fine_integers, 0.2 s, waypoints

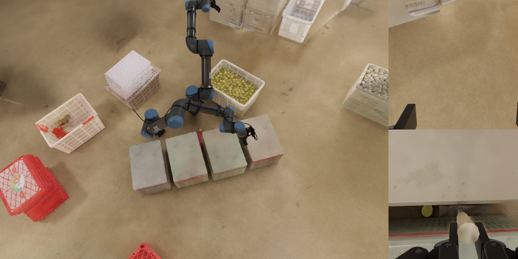R 673 316 327, 14 20 -97, 94 -33 7, 17. L -530 865 610, -9 49 -87, 99 15 -1, 87. Camera 1175 -363 2165, -41 19 -89, 54 84 -7
67337,31637,32682,-24723,-17625,-3634,1696,-53042,86522,60959,-17606,-20490,-4518,8740

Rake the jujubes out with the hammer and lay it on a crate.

67128,31658,30727,-24495,-17951,-3660,20,-53039,86520,60952,-17607,-20495,-4519,8748
